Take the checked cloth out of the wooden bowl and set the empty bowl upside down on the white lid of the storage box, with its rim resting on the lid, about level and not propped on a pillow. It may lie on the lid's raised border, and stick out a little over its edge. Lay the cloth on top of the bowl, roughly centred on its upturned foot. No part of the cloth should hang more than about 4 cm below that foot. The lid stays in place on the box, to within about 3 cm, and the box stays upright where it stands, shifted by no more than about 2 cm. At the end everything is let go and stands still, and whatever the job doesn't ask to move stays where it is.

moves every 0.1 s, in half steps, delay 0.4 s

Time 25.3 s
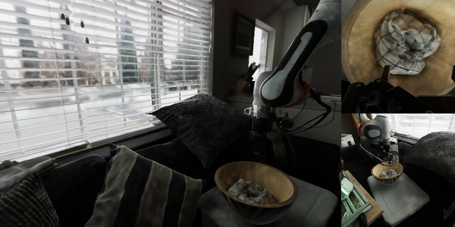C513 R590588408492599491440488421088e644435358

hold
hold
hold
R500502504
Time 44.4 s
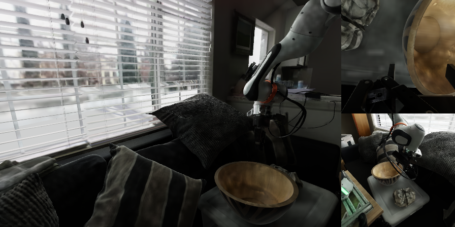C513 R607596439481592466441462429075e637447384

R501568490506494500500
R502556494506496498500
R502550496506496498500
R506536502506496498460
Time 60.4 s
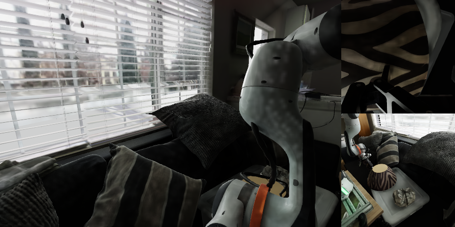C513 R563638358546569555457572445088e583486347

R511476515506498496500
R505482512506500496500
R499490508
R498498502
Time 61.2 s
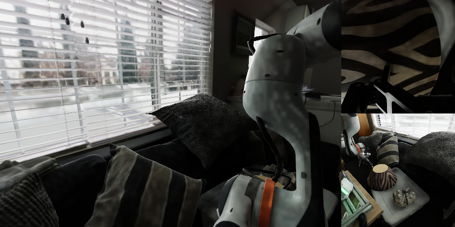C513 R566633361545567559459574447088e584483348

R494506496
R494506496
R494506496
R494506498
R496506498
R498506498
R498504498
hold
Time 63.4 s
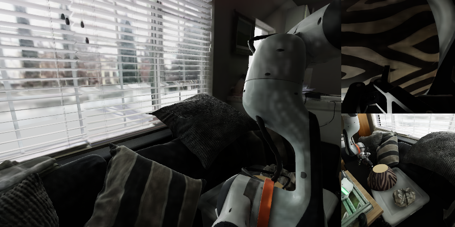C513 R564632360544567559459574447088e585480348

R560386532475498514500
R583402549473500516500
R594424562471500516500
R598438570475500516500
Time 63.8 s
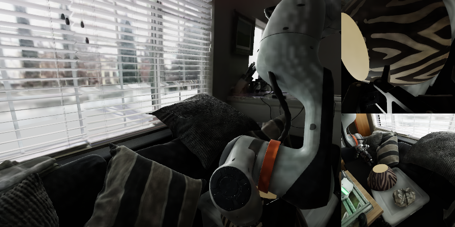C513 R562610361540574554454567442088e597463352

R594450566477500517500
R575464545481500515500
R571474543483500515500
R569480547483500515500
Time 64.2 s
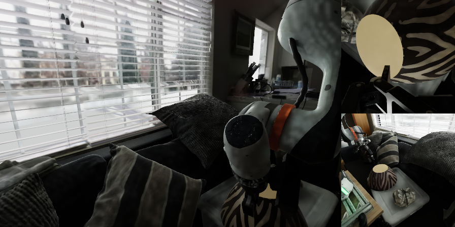C513 R569597369535581546450558436088e613447353

R575482555481500515500
R561484546483498513500
R563486548485498515500
R563490550485498515500
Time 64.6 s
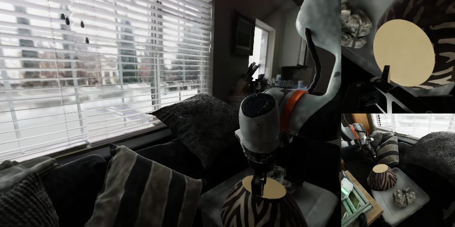C513 R579593378531586540446551433088e627440353

R568492559485498517500
R557492550489496515500
R559494552489496515500
R559496552489494515500
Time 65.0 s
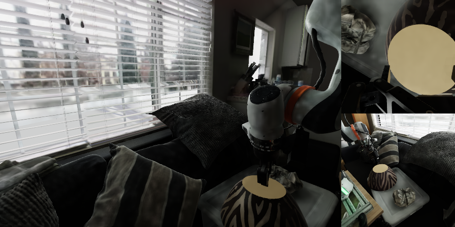C513 R588592386529590533443544431088e635437353

R564500558489496515500
R555498546491496513500
R555500546489496515500
R555500548489496515500
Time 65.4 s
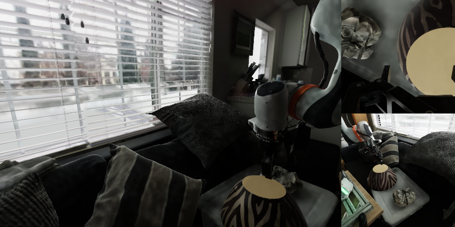C513 R596593395525593527440537429088e640435355

R560502556489496517500
R551500543491496515500
R551502543491496515500
R551506545491496515500
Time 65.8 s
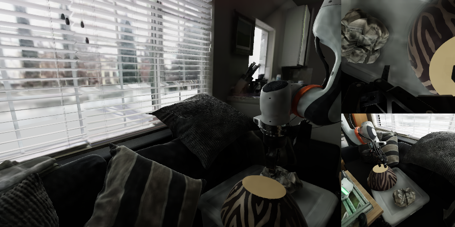C513 R605594404522595522438531428088e644435358

R557510554489496515500
R547510543491496513500
R545510547489498515500
R545510555489498515500
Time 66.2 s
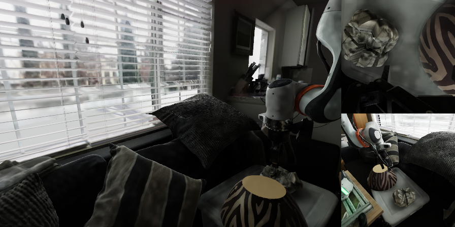C513 R614594413518597518436526427088e647435361

R550510567489498515500
R542510559493498514500
R544512563495498514500
R548512565495500514500
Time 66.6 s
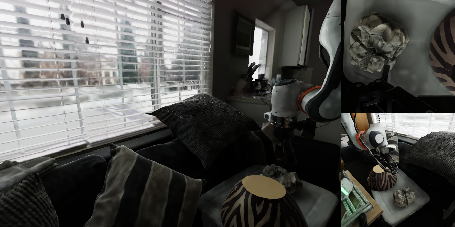C513 R622595420514598513435519426088e649436364

R551512571493500514500
R542510563495498512500
R538510559497498512500
R535508550497498510500
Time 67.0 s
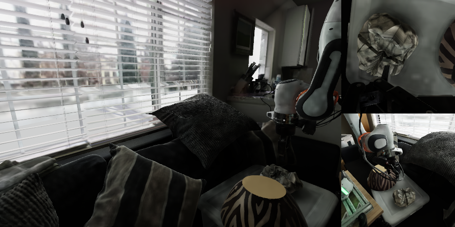C513 R630596428510599507434512426088e650437369

R531506546497498508500
R529504542498498506500
R526504534
R520502529498500506500
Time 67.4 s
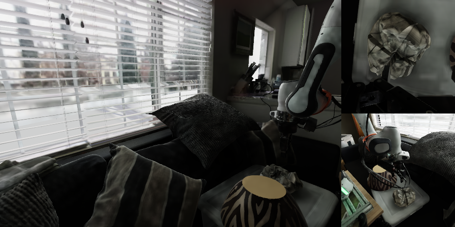C513 R637598436505600503433506426088e651439374

R518502525
R519500523
R519500523
R519498521498498504500
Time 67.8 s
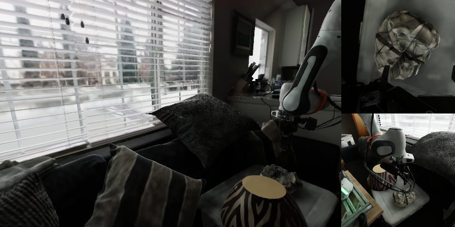C513 R641599441503600502433503426088e652440377

R515498519
R511498517
R507498512
R505498508
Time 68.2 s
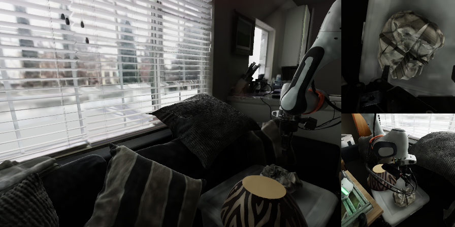C513 R643599444502600500433501426088e653441379

R506496506
R507496509
R508496507
R506496504
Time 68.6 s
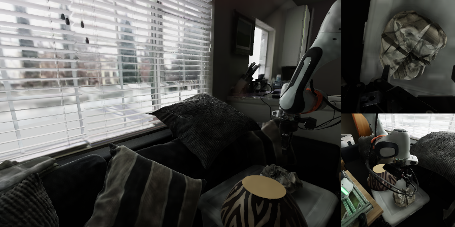C513 R644600445501600499433500426088e654442380

hold
hold
hold
hold
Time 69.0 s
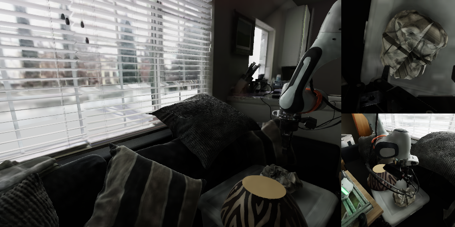C513 R645599446500600500433500426088e654442380

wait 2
R496518502
R494538504
R490566505
R485592509
R485598511
R487606511
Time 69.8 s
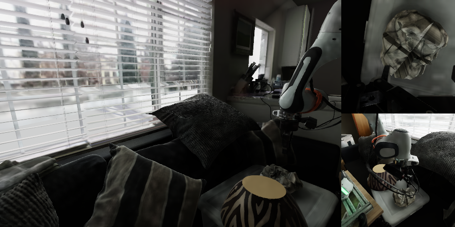C513 R645600446500600499433499425088e654442381

R491610513
R493600514
R497592514
R499582514504502498500
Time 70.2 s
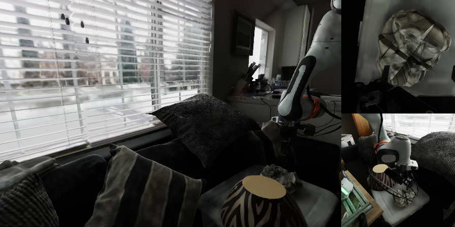C513 R644609445499600498434498425088e653448389

R501566514506502496500
R501552512506502496500
R501536510506502496460
R501522510504500498460
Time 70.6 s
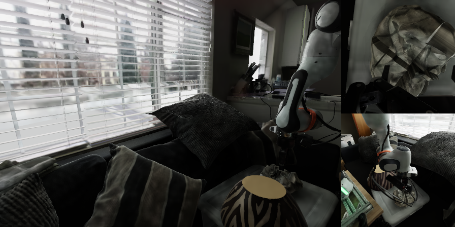C513 R642622445499600497434497425088e652457400

R501514508504500498460
R503510508506500498460
R504510506504500498460
R504512502504500498460
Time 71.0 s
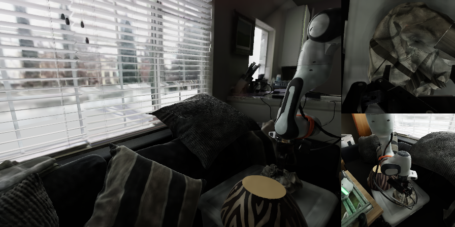C513 R642629445499600498433498426080e650462405

R504512500502500498460
R502512496502500498462
R498510496500500498472
R494506496500500498481
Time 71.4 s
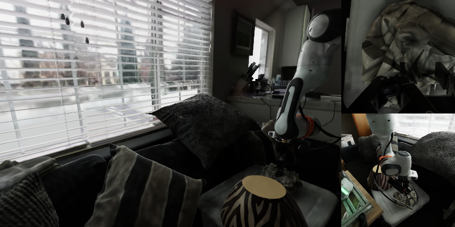C513 R642629447499600499433498426042e650463405

R496502496498500500490
R496502496498500500490
R498502496498500500490
R498502496
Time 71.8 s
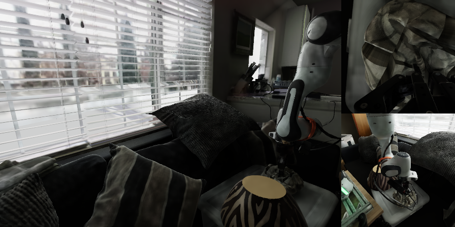C513 R643630447500600500433500426011e650464406

R498502496
R498502496
hold
R498480496
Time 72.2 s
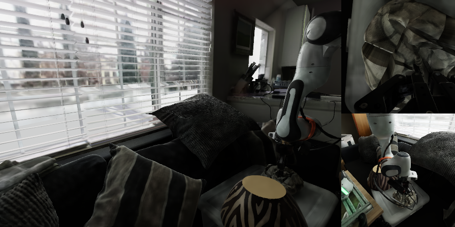C513 R643630447500600500433500426011e649464406

R498460496
R498420496
R500382498
R502348498
R506326496
R511358491
R515358485e520404373
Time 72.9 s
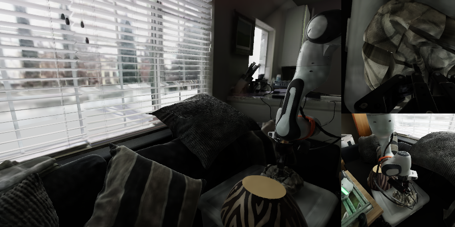C513 R642628447500600499433500426010e650462404

R515358483e517412365
R511386485
R507414486
R505444484
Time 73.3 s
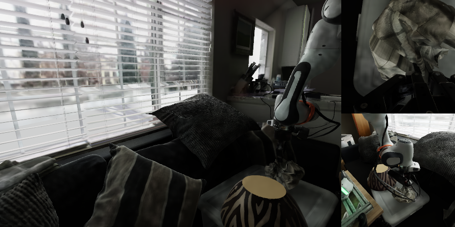C513 R641611449501600498433499426010e652450392

R505464484
R505472492
R504476500
R504482506
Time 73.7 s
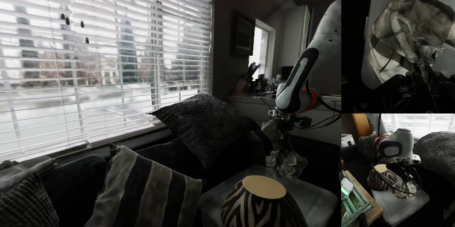C513 R642599448502600499433500426010e653443382

R502488506
R500496506
R500502504
R500504502
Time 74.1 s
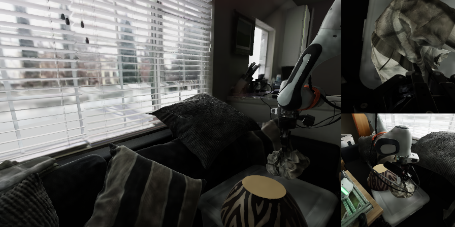C513 R642596446500600499433499426010e654441378

R500504502
R500504502
R500504502
R500504502
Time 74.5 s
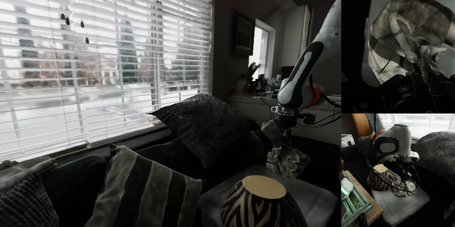C513 R643595446500600500433500426010e654440376

R500504502
R500504502
R500504502
R500504502
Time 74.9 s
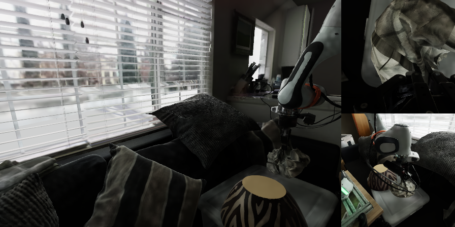C513 R643595446500600500433500426010e654440376

R498504504
R498502504
R498500506
R500500506
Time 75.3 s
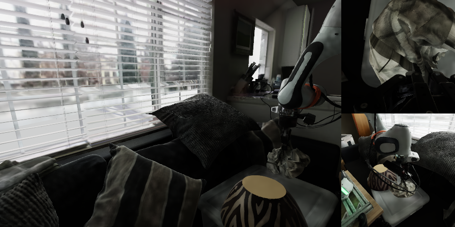C513 R643595446500600499433500426010e654440376

R500500506
R500500506
hold
hold
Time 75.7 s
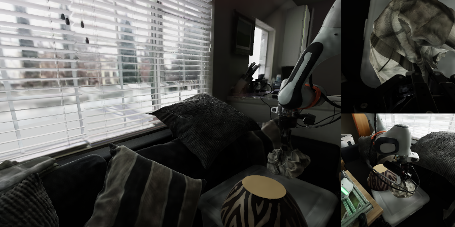C513 R643595446500600499433499426010e654440377

hold
hold
hold
hold
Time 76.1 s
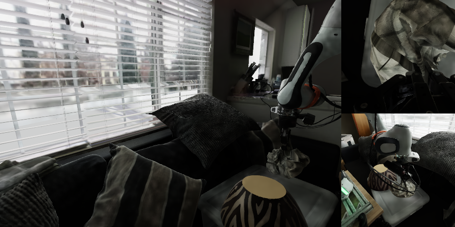C513 R643595447500600499433500426010e654440377

hold
hold
hold
hold
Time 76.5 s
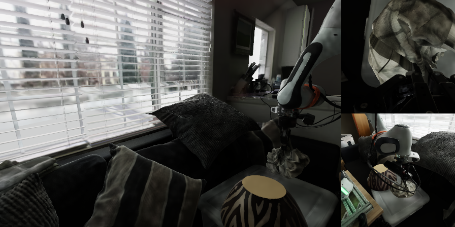C513 R643595447500600499433500426010e654440377

hold
hold
hold
hold
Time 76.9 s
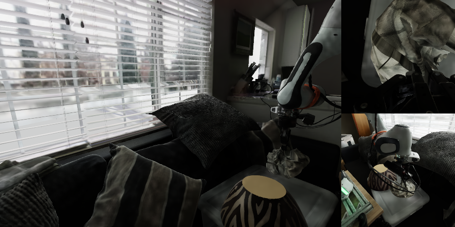C513 R643595447500600499433500426010e654440377

hold
hold
hold
hold
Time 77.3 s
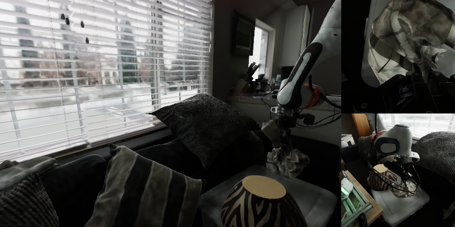C513 R643595447500600499433500426010e654440377

hold
hold
hold
hold
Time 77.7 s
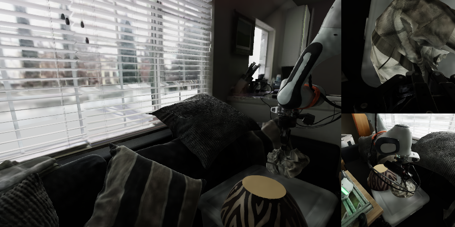C513 R643595447500600499433500426010e654440377

hold
hold
hold
hold
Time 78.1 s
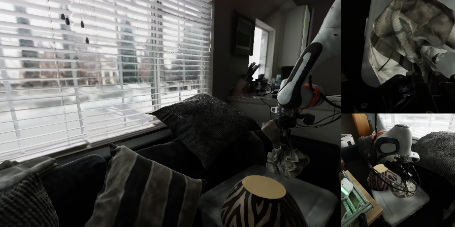C513 R643595447500600499433500426010e654440377

hold
hold
hold
hold
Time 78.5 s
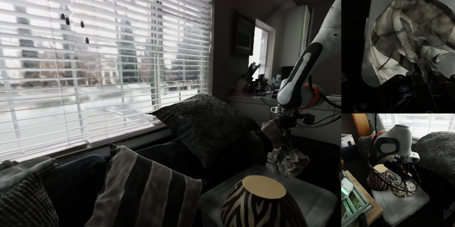C513 R643595447500600499433500426010e654440377

hold
hold
hold
hold
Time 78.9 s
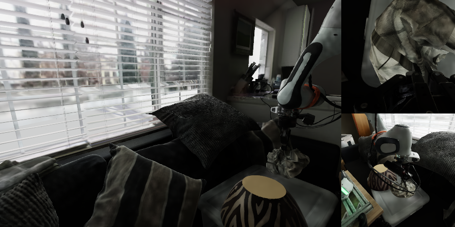C513 R643595447500600499433500426010e654440377

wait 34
R496472494
R493446491
R485400483
R480366471
R469346454
R458340439
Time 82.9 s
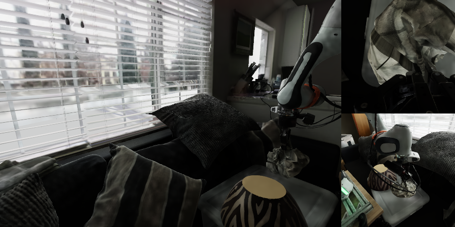C513 R643594447500600500433500426010e654439375

R435362414
R417386394
R413424390
R419452394
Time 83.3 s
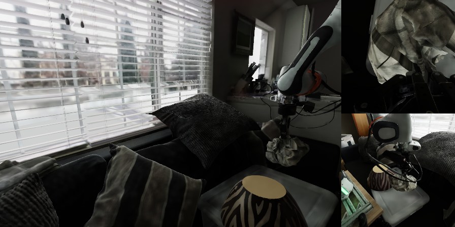C513 R640577447501600501433501425010e656435361

R426470401
R447482424
R447488428
R443492428
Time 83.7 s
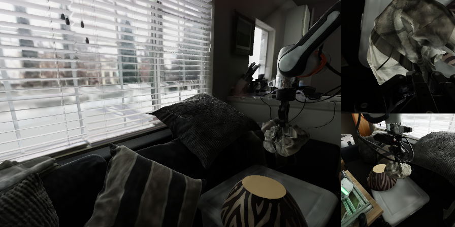C513 R629561436501600501434502425010e657432340

R433494419
R444494432
R443496428
R439498426
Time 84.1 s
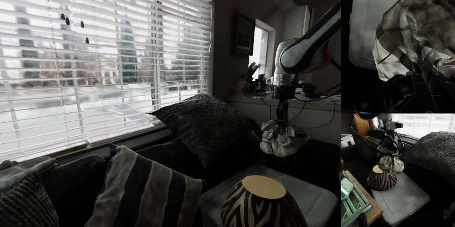C513 R621558426501600502433502425010e659433330

R431500417
R444498430
R444500430
R443504428
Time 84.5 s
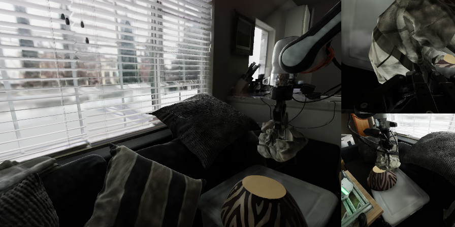C513 R612558418501600502433502425010e660434325

R433508419
R446506432
R446514432
R444522432
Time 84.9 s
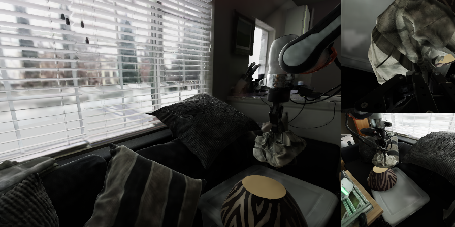C513 R604558409501600502433502425009e661434322

R435532428
R444528442
R459552459
R472570474
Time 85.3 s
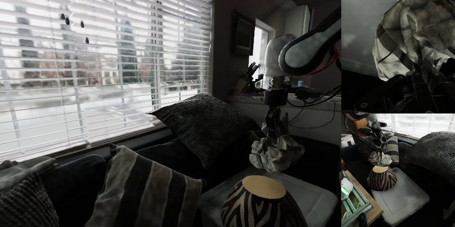C513 R596560401501600501433502425009e661435321

R479584481496502504491
R481580481494502504491
R483572485494502502491
R485558489
